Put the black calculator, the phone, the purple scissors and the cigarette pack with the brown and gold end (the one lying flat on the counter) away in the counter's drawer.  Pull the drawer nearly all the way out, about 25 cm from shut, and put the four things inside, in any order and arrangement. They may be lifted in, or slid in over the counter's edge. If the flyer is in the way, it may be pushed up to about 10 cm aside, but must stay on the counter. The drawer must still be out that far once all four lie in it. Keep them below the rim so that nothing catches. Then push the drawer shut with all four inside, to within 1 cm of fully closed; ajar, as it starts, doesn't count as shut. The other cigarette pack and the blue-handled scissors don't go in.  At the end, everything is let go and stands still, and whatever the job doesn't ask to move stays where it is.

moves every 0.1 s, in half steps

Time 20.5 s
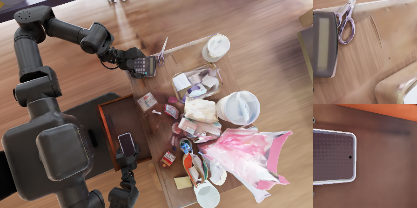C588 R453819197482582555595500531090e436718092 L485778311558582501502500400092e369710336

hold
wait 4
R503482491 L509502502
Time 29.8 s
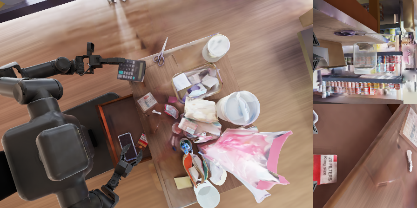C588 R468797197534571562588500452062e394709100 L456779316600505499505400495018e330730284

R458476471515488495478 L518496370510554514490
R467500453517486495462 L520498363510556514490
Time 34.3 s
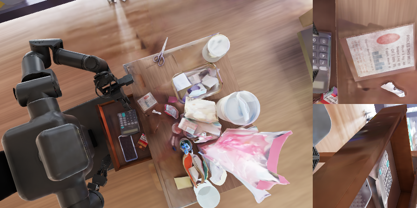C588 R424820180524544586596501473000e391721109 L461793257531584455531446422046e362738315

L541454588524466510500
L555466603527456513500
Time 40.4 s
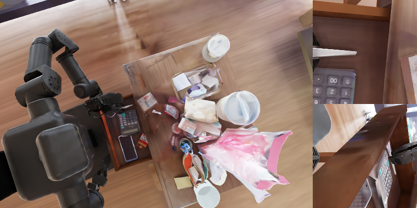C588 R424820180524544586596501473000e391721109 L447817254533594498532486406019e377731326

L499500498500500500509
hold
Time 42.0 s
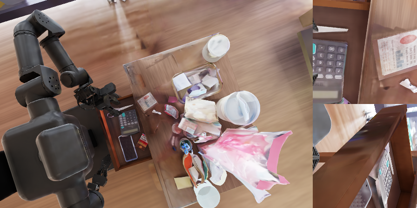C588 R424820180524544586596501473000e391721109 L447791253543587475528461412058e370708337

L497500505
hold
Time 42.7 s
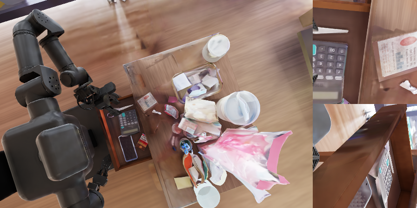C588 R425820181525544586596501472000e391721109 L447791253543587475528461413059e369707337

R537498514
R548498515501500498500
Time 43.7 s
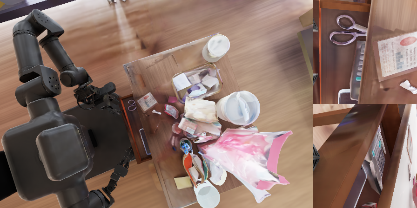C588 R463820194541538583590501456000e397731114 L447791253543587475528461413059e369707337

R597490532507512494500
R591490527505508494500
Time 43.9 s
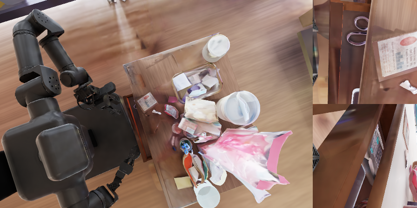C588 R472820196544536582588501452000e399734116 L447791253543587475528461413059e369707337

R580490524503506497500
R573490522
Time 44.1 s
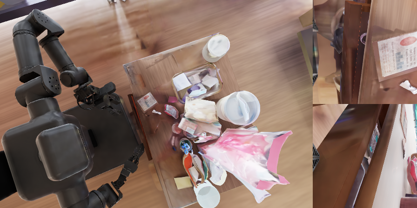C588 R479820199546535582587501451000e401737117 L447791253543587475528461413059e369707337

R557492517e535516498
R546492514e532512495
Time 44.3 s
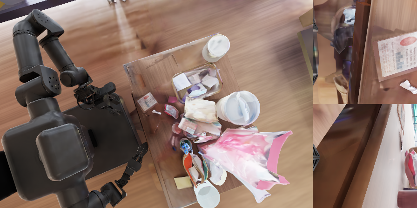C588 R484819200546535581587501450000e404738117 L447791253543587475528461413059e369707337

R533494511
R528496509
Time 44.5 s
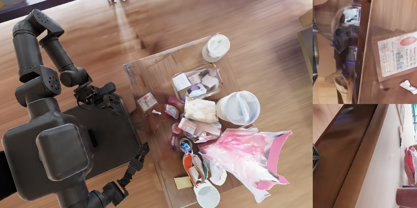C588 R487819201546535581587501450000e406739117 L447791253543587475528461413059e369707337

R516496506
R509496502
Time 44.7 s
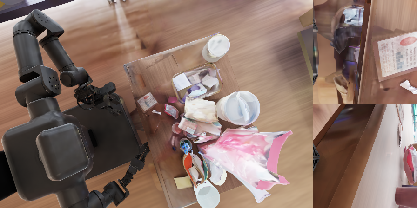C588 R488819202546535582587501450000e406739117 L447791253543587475528461413059e369707337

R504496501
R504496501
R504496501
R504496501
R504496499
R504496499
R504498499
R504498499
R504498499
R504498499
R504498499
R494494487500500500514
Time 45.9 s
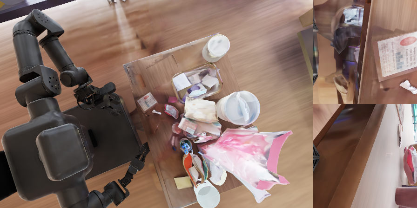C588 R488818201546534582587501451001e406739117 L447791253543587475528461413059e369707337

R484488475499500498510
R463482451500500500529
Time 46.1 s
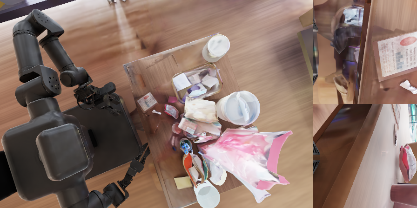C588 R487815198547533582587500450010e405737115 L447791253543587475528461413059e369707337

R440484432499498502523
R441494442497498503525
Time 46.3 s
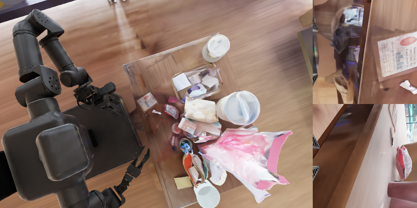C588 R483813192547533582587500450027e403733112 L447791253543587475528461413059e369707337

R455498459497498503515
R473502481499498502509
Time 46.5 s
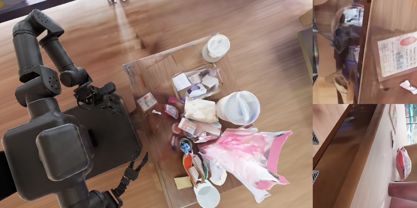C588 R480812189547533582587500450037e401731110 L447791253543587475528461413059e369707337

R483508492
R487508500
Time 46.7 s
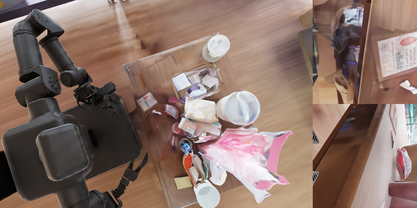C588 R480812188547533582587500450039e401730110 L447791253543587475528461413059e369707337

R487508500
R489508499
R489506499
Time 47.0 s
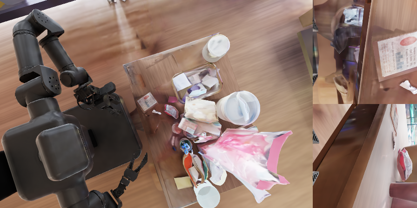C588 R479813188547533582587500450039e401730110 L447791253543587475528461413059e369707337

R494504500
R496502499
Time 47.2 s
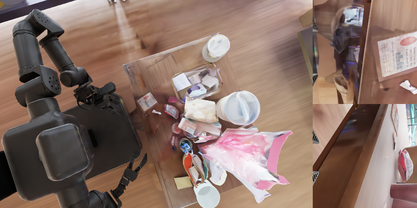C588 R478813188547534582587500451039e401730110 L447791253543587475528461413059e369707337

hold
hold
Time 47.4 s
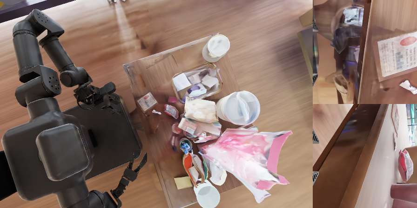C588 R478813188547534582587500451039e401730110 L447791253543587475528461413059e369707337

hold
hold
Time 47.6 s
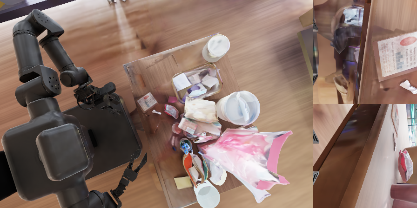C588 R478813188546534582587500451039e401730110 L447791253543587475528461413059e369707337

hold
hold
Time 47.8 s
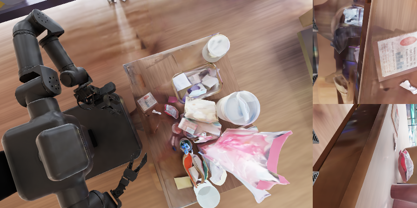C588 R478813188546534582587500451039e401730110 L447791253543587475528461413059e369707337

hold
hold
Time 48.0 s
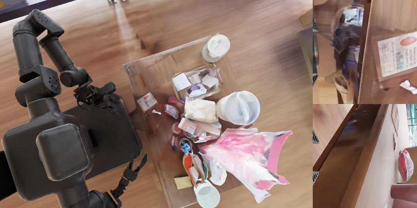C588 R478813188546534582587500451039e401730110 L447791253543587475528461413059e369707337

hold
hold
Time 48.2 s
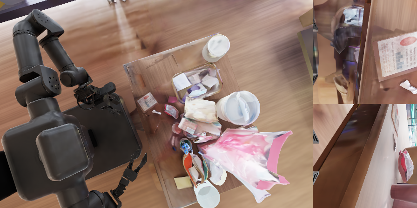C588 R478813188546534582587500451039e401730110 L447791253543587475528461413059e369707337

hold
hold
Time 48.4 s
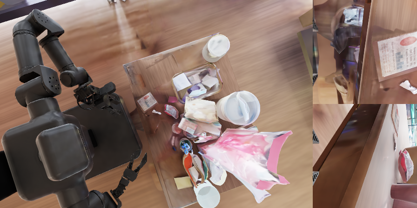C588 R478813188546534582587500451039e401730110 L447791253543587475528461413059e369707337

done
